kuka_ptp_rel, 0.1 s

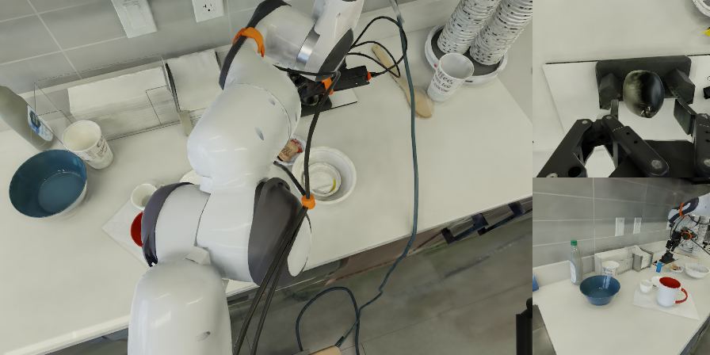R joints -19 55 -26 -60 31 119 -43, 688 -437 87, 18 -1 -98, 4 100 0, 62. Camera 134 -143 846, 40 -13 -91, -30 -95 0

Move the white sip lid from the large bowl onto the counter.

PTP_REL {A1 2.57, A2 -4.23, A3 -1.90, A4 -7.25, A5 -0.79, A6 1.83, A7 1.63}
GRIP(62.1)
